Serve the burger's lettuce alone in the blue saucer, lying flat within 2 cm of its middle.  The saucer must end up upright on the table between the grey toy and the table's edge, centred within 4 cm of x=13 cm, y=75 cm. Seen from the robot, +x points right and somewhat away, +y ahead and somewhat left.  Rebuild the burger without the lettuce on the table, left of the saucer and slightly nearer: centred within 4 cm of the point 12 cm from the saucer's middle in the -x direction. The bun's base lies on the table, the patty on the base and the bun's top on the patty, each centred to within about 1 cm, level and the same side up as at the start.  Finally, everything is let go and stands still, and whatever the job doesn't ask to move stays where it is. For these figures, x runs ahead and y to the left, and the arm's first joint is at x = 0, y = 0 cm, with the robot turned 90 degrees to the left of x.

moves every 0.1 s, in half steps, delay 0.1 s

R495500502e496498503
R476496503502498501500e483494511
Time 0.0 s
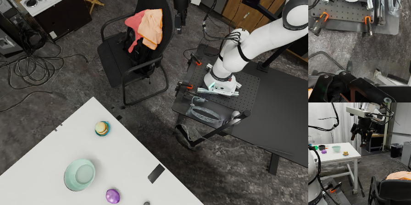C570 R533681418515593465466472410088e623604381

R449494507504494502500e463488523
R411490510508490502500e436482536
R375488509510486503500e405476547
R340492504511482501500e374476556
R307500493512480502500e344480556
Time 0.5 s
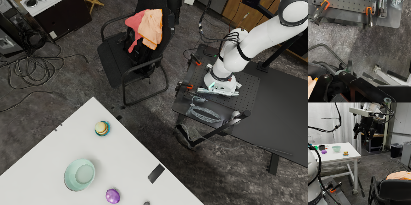C570 R519680418513595471474475407088e614602385

R279512479514476503500e316490550
R255526455516474504500e295504537
R238540426516472504500e279522521
R308534440511480501500e331524513
R304548417510478503500e328540500
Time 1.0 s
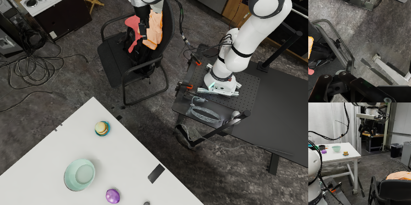C570 R478684407512598483493484402088e586602390

R295560397510476507500e324558482
R272580353512470511500e310580457
R328566380511478508500e352568459
R331584353511476508500e352586442
R336600330511474510500e357604427
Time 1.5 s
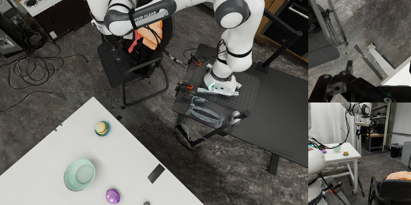C570 R445698383508599491512490401088e558612385

R336616292510468515500e358626409
R380592342509478509500e393602428
R394604327508478511500e402614419
R407610320507476513500e416624415
R419618297506472514500e425634406
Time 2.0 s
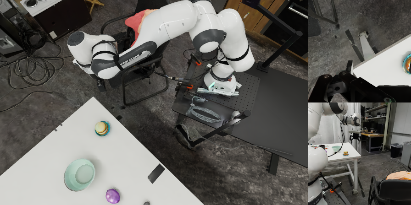C570 R424717347502600495531495405088e540629371

R438626287504472514500e438642404
R458622300503476511500e451638409
R472606334503480511500e465624425
R477580377502486510500e475602444
R480550426501492507500e484574467
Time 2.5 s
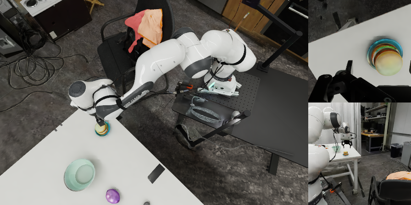C570 R420739308496600496548499412088e532648356

R480522469e488546485
R480506494
R484498505
R490498506
R495502506
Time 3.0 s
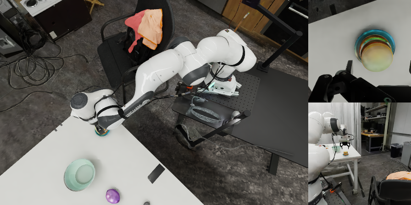C570 R418741304493600496550500413088e531654353

R498504508
R499506506
R502504505
hold
hold
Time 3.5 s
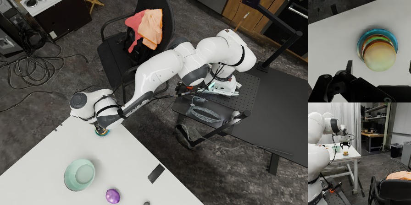C570 R417742305494600497549500413088e531655353

hold
hold
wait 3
R501516494
R502530488
R500552487
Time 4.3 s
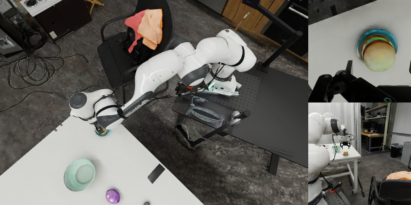C570 R418743305495600497549500413088e530657353

R497570485
R492578485
R486582484
R486574484
R484564483
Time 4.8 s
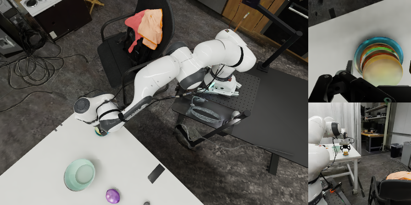C570 R419756304496600498549500413088e529663352

R483550484
R485538485497500505500
R485522485497500505500
R486510488497500505500
R488502489
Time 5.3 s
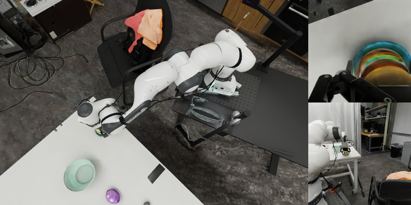C570 R418763303496600498549500413088e528669351

R490502493
R492502494
R492504494
R494502495498500504460
R496502495499500502460
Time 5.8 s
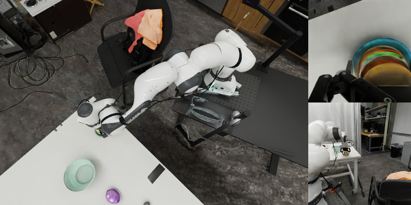C570 R417763303494600497549501413086e528670351

R500502496498500499460
R505510498498498499460
R507512499499498497460
R507512499499498497460
R507496499501498498460
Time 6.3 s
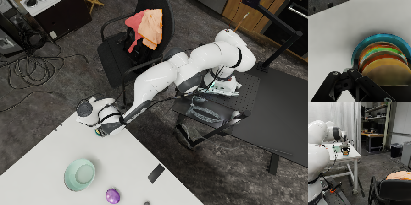C570 R416762302493600497549500413072e528670351

R506482501
R506464501
R506446501
R506436501
R507432504
R511444506
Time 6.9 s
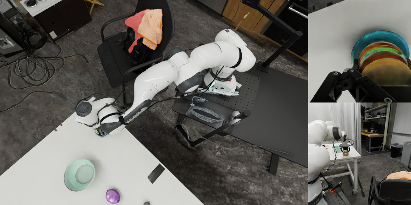C570 R415758301493600496549500413072e528668351

R511458506
R511470508
R511476508
R511476508
R511476508
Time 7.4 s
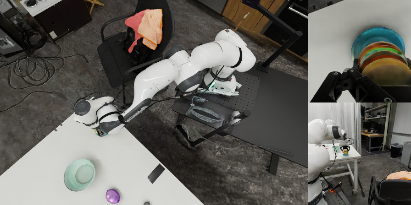C570 R415756301493600496549500413072e528667351

R510478507
R508482506
R505490507
R504498505
R503504504
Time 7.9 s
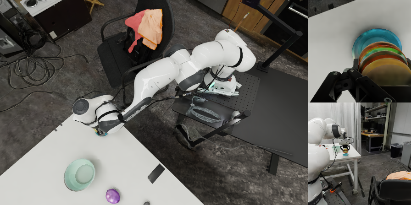C570 R416752302494600497549500413072e528665352

R502506501
hold
hold
R496498498
R496498498
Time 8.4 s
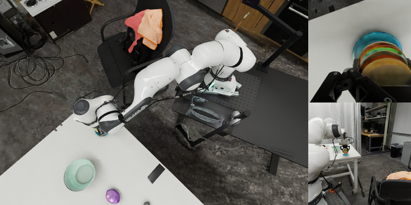C570 R417753302495600497549500413072e529664351

R496498498
hold
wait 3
R515502485
R532502469499496502490
R553500451500494500490
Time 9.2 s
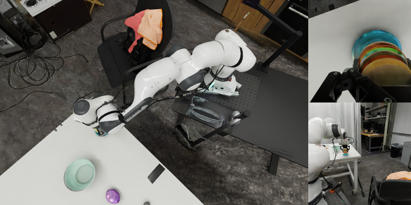C570 R417753301494600497550501413072e530662350

R569498441500492500490
R578494437501492498490
R581494441501494498490
R579494444501496498490
R578494446501496498490
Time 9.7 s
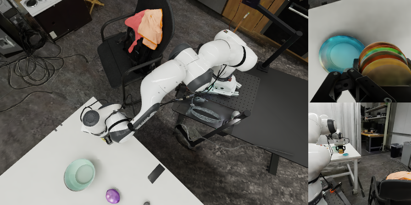C570 R430753287494600496557500418072e535655345

R575496447501498498490
R575496447500498500490
R574496446500498500490
R574496446500498500490
R572496445500498500490
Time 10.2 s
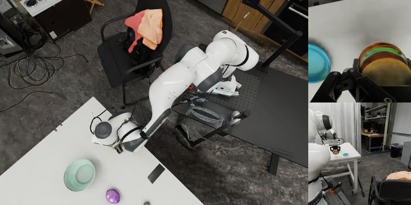C570 R445754275495600496562500421072e542648341

R571494447500498500490
R569494446500498500490
R569494446500498500490
R567496445499498502490
R567496445499498502490
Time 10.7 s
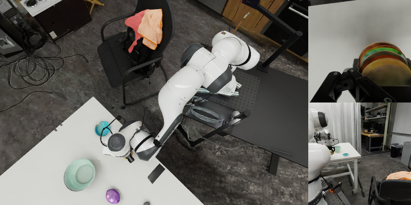C570 R459754263496600495567499426072e548644337

R566496447501500503490
R566496447502500501490
R566496447499498502490
R566496444499498502490
R565496446499498502490
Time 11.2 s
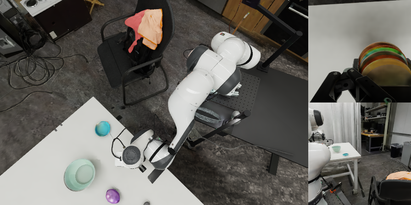C570 R474754251496600495571500430072e553642334

R565496446500500500490
R565496446499500502490
R565496446499500502490
R566496447501498503490
R566496447501498503490
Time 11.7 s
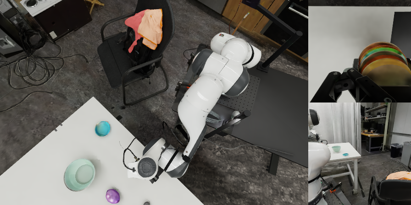C570 R489754240496600495575500434072e559640330

R566498447499498502490
R565498449499500502490
R564498448500500500490
R564498448500500500490
R563498445499500502490
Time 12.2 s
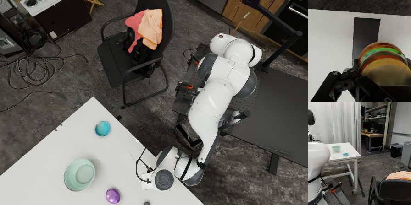C570 R505755230497600495579499439072e564640327

R563500445499500502490
R559504443499500502490
R551508446499500502490
R534510452
R520520458499502502490
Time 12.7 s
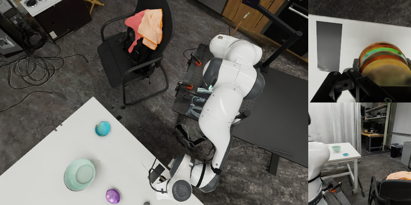C570 R520755222497600494582500443072e569641324

R508528463
R500534466
R497534467499504502490
R492528469
R488524471
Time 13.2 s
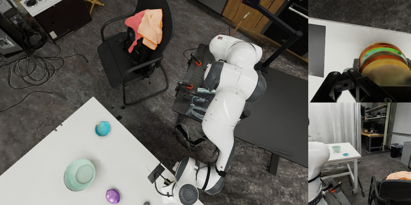C570 R524759220497600495584500445072e570643322

R484524474499506502490
R483524477499506502490
R483526477497506501490
R483526477497506501490
R483520477497506501490
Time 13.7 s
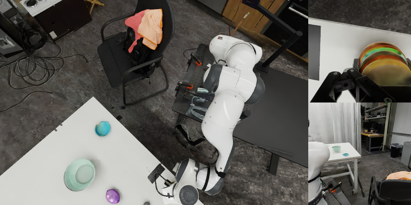C570 R525762219497600495584500446072e570645321

R482514479497506501490
R482510479497506501490
R482508479497506501490
R483508480497506501490
R483508480497506501490
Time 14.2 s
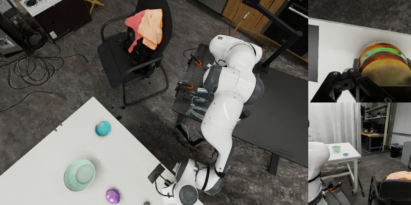C570 R525763219497600495584500446072e570646320

R482506482
R486502484
R489500490
R496500495
hold
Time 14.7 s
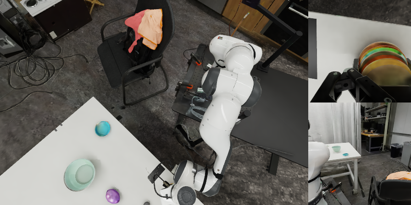C570 R522764216496600493583500444072e569648319

R504500502
R504500505
R504500505
R504500505
R504500505
R504500505
R503500504
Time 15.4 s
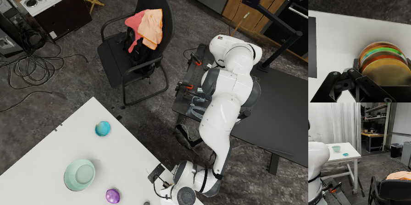C570 R522764216496600494583500444072e569649319

R503500504
R503500504
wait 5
R501500503502500501517
R501498503502500501517
R501476503502500501517
R498452499499500502510
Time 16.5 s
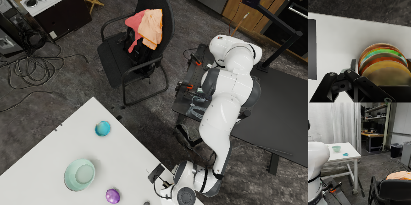C570 R523764217497600495583500444087e569648320

R496412498
R496378498
R481378515
R465390532
R445428553
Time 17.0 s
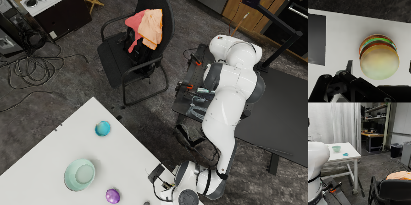C570 R521748217496600495582500443088e569642323

R433460567
R427482575
R427492575
R427494570497498501500
R428492564496502500500
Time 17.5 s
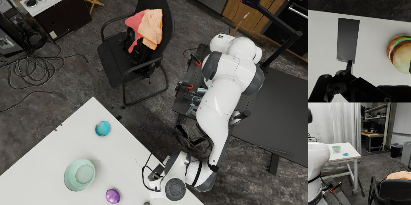C570 R508745230497600497581501442088e566636329

R427490561493508501500
R428490559491514500500
R428488559489516499500
R428488559488518498500
R428488559488518498500
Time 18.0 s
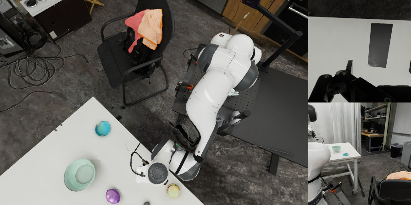C570 R494746243498600497575499434088e561634334

R428488559489518499500
R426488558489520499500
R427488557489520499500
R426490556489520499460
R426490556489520499460
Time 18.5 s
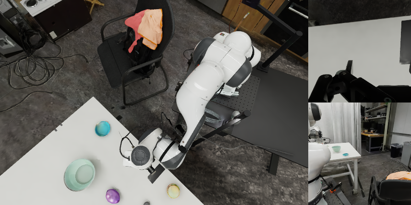C570 R481747255500600495564496423085e556633338

R424490555489520499460
R424490555488520501460
R422492554488520501468
R422492554490520502478
R420494553491520500487
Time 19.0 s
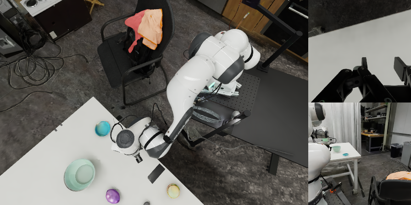C570 R468747268501600493552493415038e552633343

R418496552491520500500
R415498550491520500500
R411500548491520500500
R410500547491520500500
R410500547491520500500
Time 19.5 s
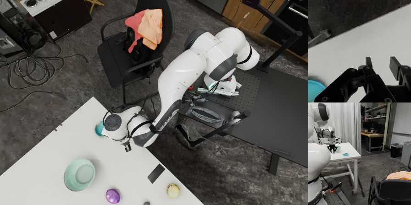C570 R455747281501599490539490409034e547634347

R410500547492522498500
R410498547492522498500
R408498546492522498500
R408500546494522499500
R406500546494524499500
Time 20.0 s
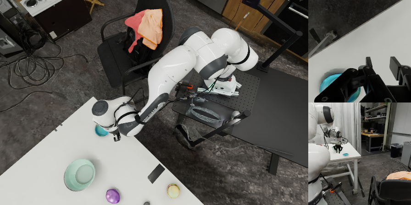C570 R442748294502599487526487404034e541639351

R407502544494524499500
R407504544493524501500
R407506544493524501500
R427504527495516502500
R432508523495514502500
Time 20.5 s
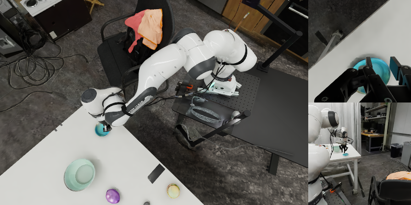C570 R429749305503599485512485402034e534645355

R437508517495514502500
R438510515495514502500
R447506511495510502500
R454510505496506503500
R461514502
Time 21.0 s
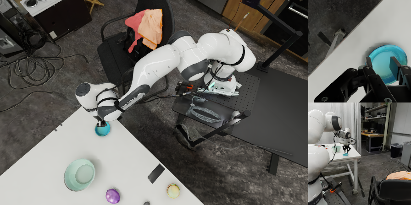C570 R422751311503599484505484401034e530652357

R464514499
R467514498
R467512498
R469510499
R469508499
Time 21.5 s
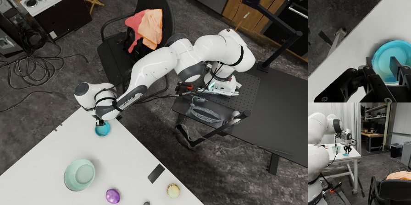C570 R420755312503599484504484401034e528656358

R471506499
R475502496
R479500493
R481496490
R482494491
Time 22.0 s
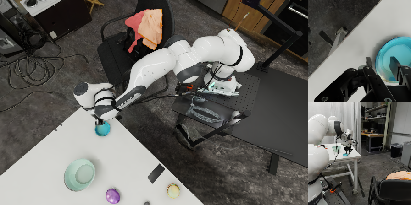C570 R418757313503599484504484401034e527659358

R482494491
R482494491
R485496494
R490500497
R495502497
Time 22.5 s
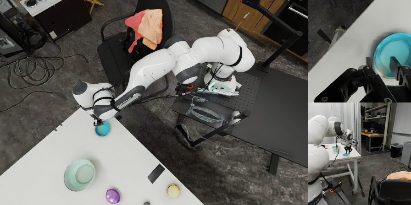C570 R416756312501598483503483402034e527660358

hold
hold
hold
hold
hold
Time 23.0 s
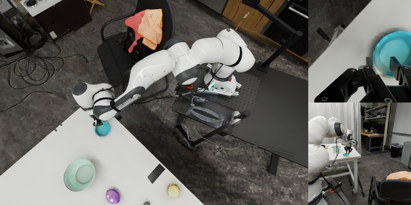C570 R416756312501599483505483402034e526662358

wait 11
R502514496
R502532492
R501542489
R499548488
R495538488
R489524487
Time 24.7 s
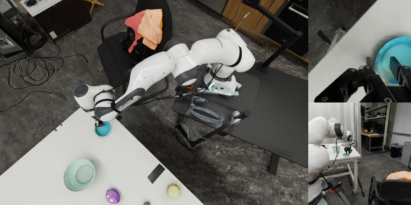C570 R418761312503599484505484401034e526663357

R483512489
R481504488497500505500
R483504489497500505500
R483506489
R487508491497500505466
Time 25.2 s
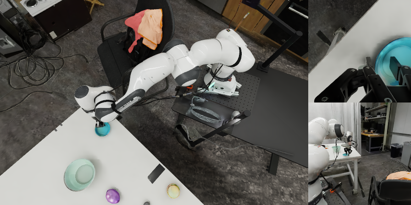C570 R417762311503599483505483402034e526664357

R490506493498500504466
R496504495499500502470
R498500499500500500479
R500498500500500500487
R503502504501500498488
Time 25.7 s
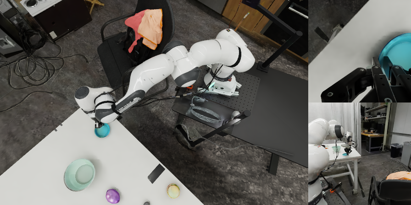C570 R416762310500598483505483402013e526666357

R503492504496500498488
R503480504492500498488
R504464502486500497490
R504450502479500498490
R507444504479500498490
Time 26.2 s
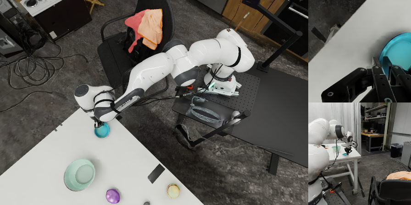C570 R415760310501597477505477403011e525665359

R511448506481500497490
R515462506489500499491
R520474501494498499493
R521482500498498499493
R521484500499498497493
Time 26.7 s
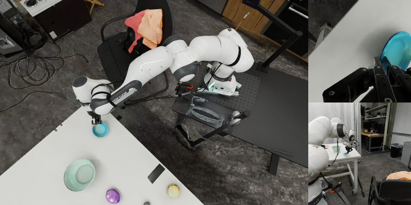C570 R414755310501595469505469405007e525662362

R519484503
R516484504
R518488505
R518496505
R517506507
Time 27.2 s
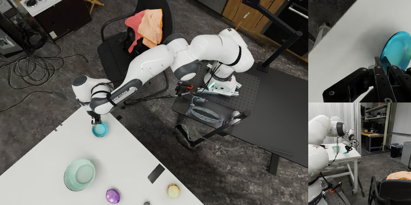C570 R415752310501595469505469405007e525659362

R512512504
R506512501
R500508500
R496502498
R495498497
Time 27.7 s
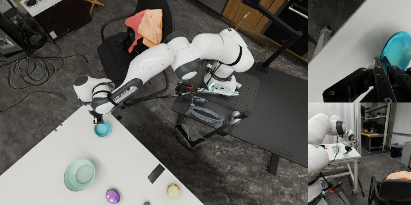C570 R417754310503595469505469405007e526658362

R494498499
R494498499
R494498499
R496498500
R496500500
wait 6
R515504485498494499493
R529504470498486499493
R549504449495476497493
R567504436493470496493
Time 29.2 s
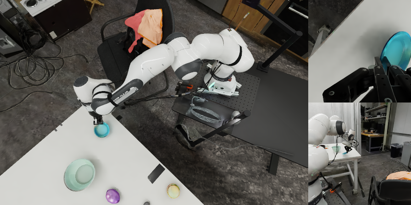C570 R418753307503595468510468406007e526658361

R579502431491468495493
R585498434492466494493
R590492437492464494493
R591488439492464494493
R592486440494464495493
